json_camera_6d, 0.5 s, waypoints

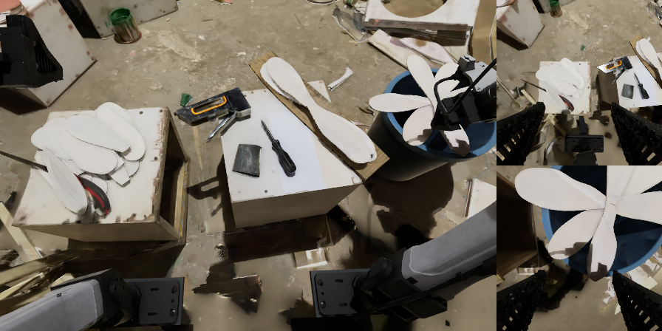R 473 -102 575, 4 22 97, 98 -21 1, 93. L -280 -112 301, -2 -9 100, 100 -5 2, 94. Camera 545, 2 -39 -92
{"right": {"position": [0.473, -0.102, 0.575], "rotation": [-0.202, -0.953, 0.226, 0.978, -0.206, 0.007], "gripper": 0.093}, "left": {"position": [-0.280, -0.112, 0.301], "rotation": [-0.043, -0.995, -0.094, 0.999, -0.045, 0.020], "gripper": 0.094}}

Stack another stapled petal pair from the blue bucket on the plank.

{"right": {"position": [0.545, -0.104, 0.588], "rotation": [-0.065, -0.971, 0.230, 0.995, -0.046, 0.084], "gripper": 0.093}, "left": {"position": [-0.280, -0.112, 0.301], "rotation": [-0.043, -0.995, -0.095, 0.999, -0.045, 0.020], "gripper": 0.094}}
